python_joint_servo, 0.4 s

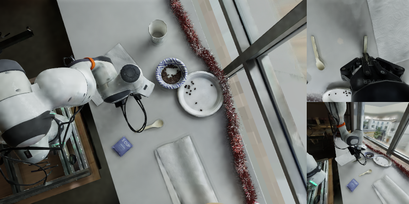R joints 9 10 -2 -151 -1 160 9, 416 54 19, -2 -1 -100, 0 100 -1, 10. Camera 439 -155 1255, 3 10 -99, 94 -34 0
arm.servo_j([0.164, 0.172, -0.038, -2.636, -0.017, 2.796, 0.157])
arm.gripper.move(0.010)

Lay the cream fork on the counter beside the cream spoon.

arm.servo_j([0.159, 0.188, -0.028, -2.632, -0.008, 2.832, 0.163])
arm.gripper.move(0.025)
